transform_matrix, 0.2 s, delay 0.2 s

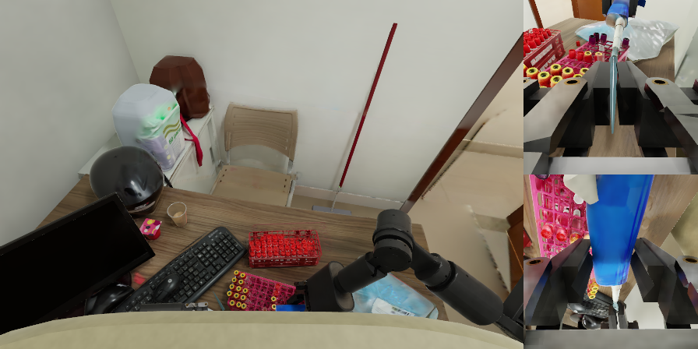R 302 -87 158, -2 40 -92, -100 -4 0, 32. L 284 94 140, 15 -94 -31, -99 -16 2, 5. Base. Camera 120 -2 865, 68 0 -73, 0 -100 1
right matrix: 0.035 -0.999 -0.019 0.302 -0.917 -0.039 0.398 -0.087 -0.398 0.004 -0.917 0.158; gripper: 0.032
left matrix: 0.068 -0.986 0.151 0.284 -0.302 -0.165 -0.939 0.094 0.951 0.019 -0.310 0.140; gripper: 0.005
base: 0.000 0.000 0.000

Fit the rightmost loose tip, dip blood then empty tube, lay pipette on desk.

right matrix: 0.033 -0.999 -0.020 0.302 -0.917 -0.039 0.397 -0.087 -0.398 0.005 -0.917 0.158; gripper: 0.000
left matrix: 0.073 -0.986 0.152 0.286 -0.303 -0.167 -0.938 0.089 0.950 0.022 -0.311 0.138; gripper: 0.000
